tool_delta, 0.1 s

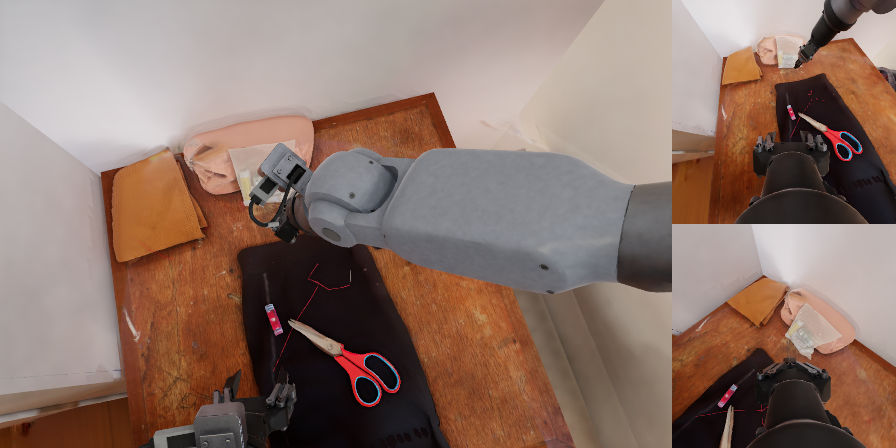R -92 704 221, -37 90 23, 52 0 85, 1. L -108 670 -25, -4 88 47, 100 0 9, 59. Camera 752, 0 96 28, 100 0 0

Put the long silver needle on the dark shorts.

R477471493503500493499 L500500500500500500501
